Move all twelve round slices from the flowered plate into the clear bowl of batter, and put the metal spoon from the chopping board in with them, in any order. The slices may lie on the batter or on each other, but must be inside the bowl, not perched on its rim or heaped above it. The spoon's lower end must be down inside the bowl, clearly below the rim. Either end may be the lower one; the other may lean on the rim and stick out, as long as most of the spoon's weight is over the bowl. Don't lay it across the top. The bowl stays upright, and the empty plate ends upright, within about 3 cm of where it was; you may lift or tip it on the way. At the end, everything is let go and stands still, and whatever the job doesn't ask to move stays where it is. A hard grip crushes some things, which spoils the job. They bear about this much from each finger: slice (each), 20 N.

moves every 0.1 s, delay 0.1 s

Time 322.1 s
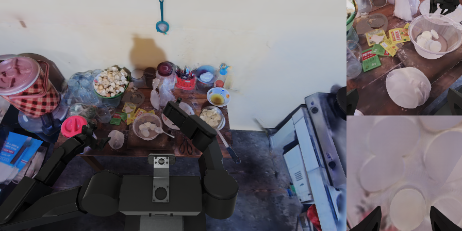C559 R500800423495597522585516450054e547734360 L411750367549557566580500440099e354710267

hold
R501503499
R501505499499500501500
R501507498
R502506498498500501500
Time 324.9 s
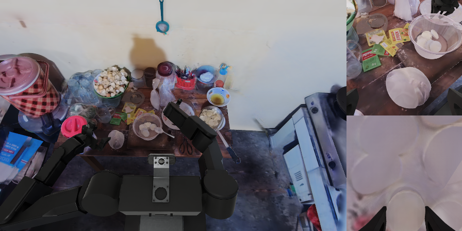C559 R501803422495598520585515449042e547734360 L411750367549557566580500440099e354710267

R493468503501497501508
R488448502503489499500
R487431504505483496500
R476426498506480496500
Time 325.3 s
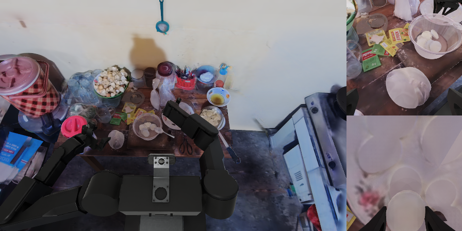C559 R498791418494599516590512457042e549727363 L411750367549557566580500440099e354710267

R467433488506479496500
R458451474504478496500
R454462468503479496500
R447474464503479496500
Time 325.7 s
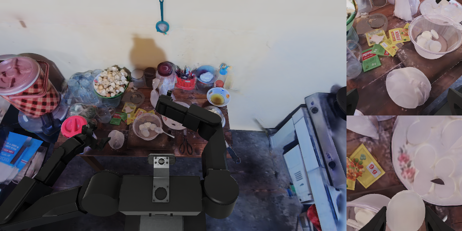C559 R487773411496599516598508480042e546714368 L411750367549557566580500440099e354710267

R438480459503477497500
R440493457502477497500
R447503460502479496500
R462512472502484497500
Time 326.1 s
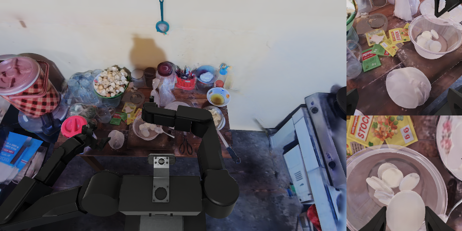C559 R467771396496599516600503506042e536710369 L411750367549557566580500440099e354710267

R472517480502487498500
R486525489501489498500
R492531493501490497500
R497525498502495497500
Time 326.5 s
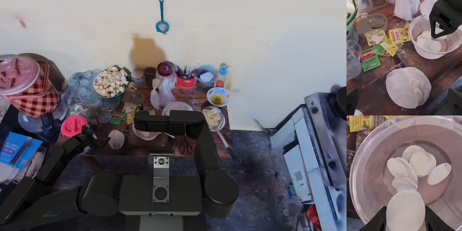C559 R459780389494599515597502523042e529713367 L411750367549557566580500440099e354710267

R497518501502497498500
R495508501
R496503502e495507497
R496500501502499499514e496505498
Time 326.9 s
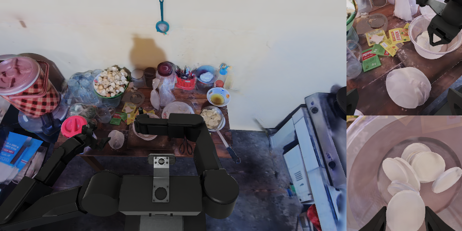C559 R460785390496598517597499526042e529717366 L411750367549557566580500440099e354710267

R495501498500500500509
R494497500
R493496501
R493496501
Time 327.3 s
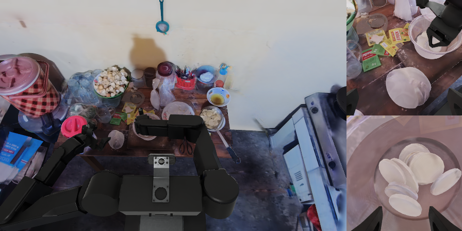C559 R460786389497599516597499525051e528718366 L411750367549557566580500440099e354710267

R493496501
R495496501
R498497502
R499497503
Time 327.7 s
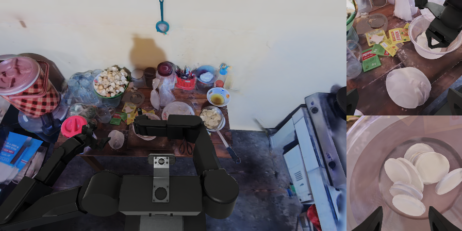C559 R459786389496599516597499526051e527718366 L411750367549557566580500440099e354710267

R499498502
R499498501
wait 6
R501485500502494501485
R503470500505488503485
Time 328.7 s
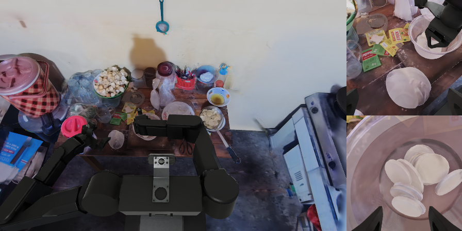C559 R458785389496599516596500527043e530716367 L411750367549557566580500440099e354710267

R516449500510480505493
R533441500512476505500
R550449494512474504500
R557460487512474505500
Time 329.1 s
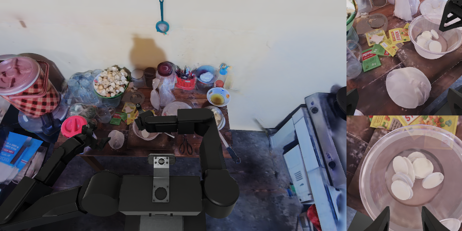C559 R465764389481594527583501556035e547706368 L411750367549557566580500440099e354710267

R562484482510476504500
R564502483508478503500
R554522486507480502500e569507475
R546532490507483502500e555513475
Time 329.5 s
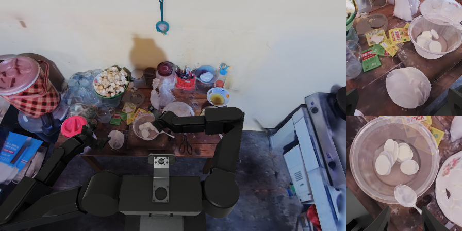C559 R487761386461586534557493582035e576703363 L411750367549557566580500440099e354710267

R532554489504483501500
R523568491505480501500
R516559501503486500500
R517548508501494498500
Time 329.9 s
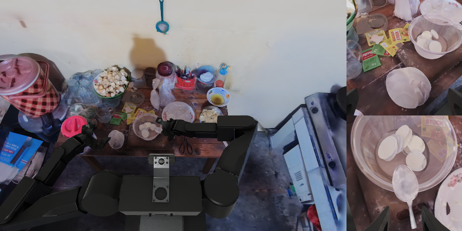C559 R490779383448580529533488594035e584707359 L411750367549557566580500440099e354710267

R513525509
R511515502499502497500
R508510497
R507509495
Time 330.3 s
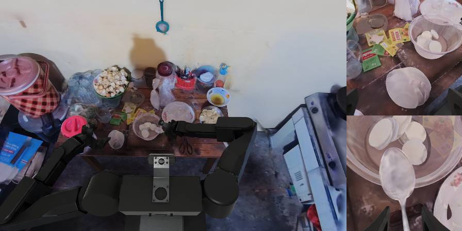C559 R491782386448580530532486594035e584709359 L411750367549557566580500440099e354710267

R506509495
R506509494
R505507496
R504504498
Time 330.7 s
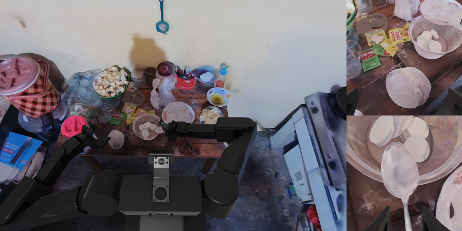C559 R492784384449581529532487594035e584709358 L411750367549557566580500440099e354710267

R503501500
R503501500
R503501500
R502501500
hold
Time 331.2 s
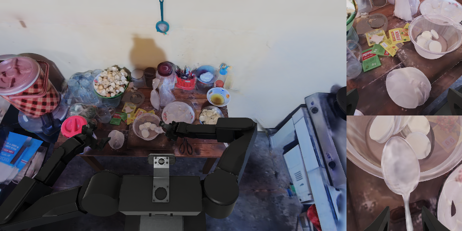C559 R492784385450581529532487594035e584709358 L411750367549557566580500440099e354710267

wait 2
R500504502497488501500
R500508505494476502500
R506512521498488499500
R501508532504501498500
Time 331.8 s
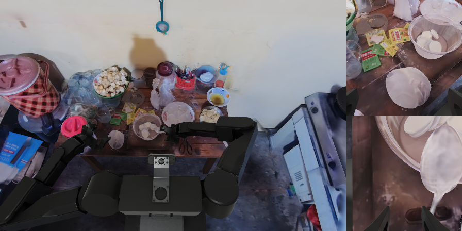C559 R494789383444582512512494599035e584708359 L411750367549557566580500440099e354710267

R489505512
R487505502
R492503502
R495503502
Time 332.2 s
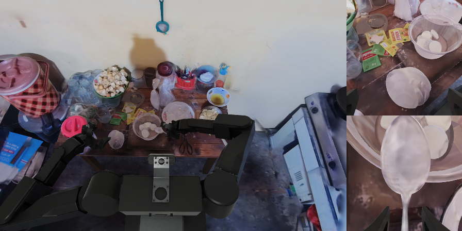C559 R493790386444582514513492599035e581708360 L411750367549557566580500440099e354710267

R494501501500500500495
R494500502500500500495
R493500500
R493499501
